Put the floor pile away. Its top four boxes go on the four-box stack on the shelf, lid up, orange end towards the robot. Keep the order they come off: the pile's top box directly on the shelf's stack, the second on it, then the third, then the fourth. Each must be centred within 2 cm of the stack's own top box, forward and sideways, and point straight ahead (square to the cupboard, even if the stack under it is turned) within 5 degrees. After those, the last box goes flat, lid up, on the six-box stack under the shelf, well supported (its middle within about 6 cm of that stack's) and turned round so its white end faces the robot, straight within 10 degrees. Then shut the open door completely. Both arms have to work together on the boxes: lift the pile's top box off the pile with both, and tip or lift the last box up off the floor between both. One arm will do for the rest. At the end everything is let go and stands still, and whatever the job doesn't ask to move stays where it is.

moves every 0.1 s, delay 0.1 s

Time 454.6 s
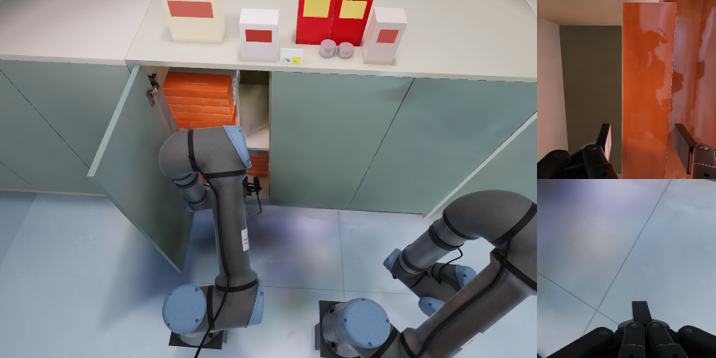C558 R618807336458584536586524545000 L472785459508500600501600500056

L500497484
L499498490
L500492496
L500487500
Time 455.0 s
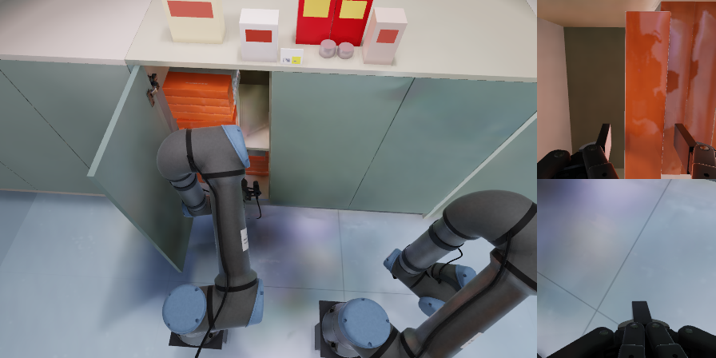C558 R618807336458584536586524545000 L472785454508500600501600500056

L500482499
L500483499
L500485500
L500492506
